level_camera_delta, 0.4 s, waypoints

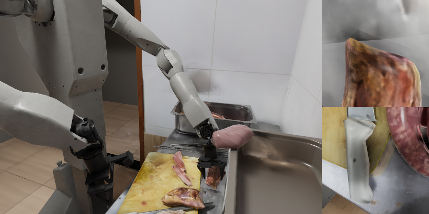R -160 456 494, 25 97 5, 18 1 -98, 89. L 237 609 742, 11 95 -29, -88 23 42, 74. Base. Head 7 63. Camera 640, 0 34 94, 100 0 0

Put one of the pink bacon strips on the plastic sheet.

R500500500500500500500 L493461513500499500492 B500500500
